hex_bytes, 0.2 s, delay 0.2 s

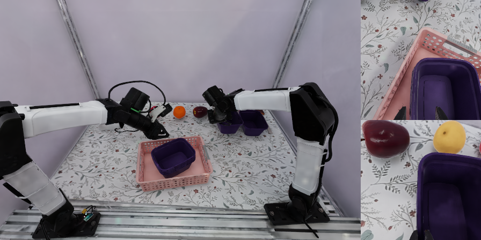R 179 519 650, 11 75 65, 98 -21 8, 5. L -72 471 491, 67 71 23, 50 -19 -85, 28. Camera 638, -1 63 78, 100 2 0

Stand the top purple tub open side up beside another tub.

7CB7F384B7E97F9813FFF800800800800800800AF9
